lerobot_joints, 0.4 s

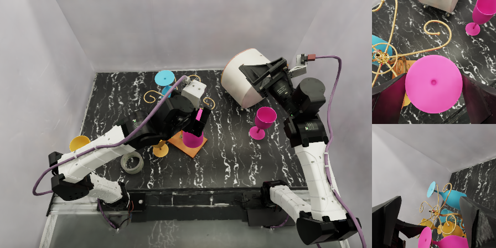R joints 6 54 68 -9 -22 59, 296 -177 455, 88 48 8, 32 -46 -83, 87. L joints -67 80 96 -48 -28 -15, 209 -3 355, 73 -49 -48, -57 -82 -3, 75. Camera -185 8 959, 51 2 -86, -1 -100 -3
{"right_j1.pos": 6.2, "right_j2.pos": 54.2, "right_j3.pos": 68.2, "right_j4.pos": -8.5, "right_j5.pos": -21.9, "right_j6.pos": 59.2, "right_grip.pos": 99, "left_j1.pos": -67.0, "left_j2.pos": 80.1, "left_j3.pos": 95.7, "left_j4.pos": -48.3, "left_j5.pos": -28.1, "left_j6.pos": -15.1, "left_grip.pos": 85}

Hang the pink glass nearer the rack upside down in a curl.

{"right_j1.pos": 6.2, "right_j2.pos": 54.2, "right_j3.pos": 68.2, "right_j4.pos": -8.5, "right_j5.pos": -21.9, "right_j6.pos": 59.2, "right_grip.pos": 99, "left_j1.pos": -67.5, "left_j2.pos": 79.9, "left_j3.pos": 93.4, "left_j4.pos": -46.8, "left_j5.pos": -29.2, "left_j6.pos": -15.2, "left_grip.pos": 100}
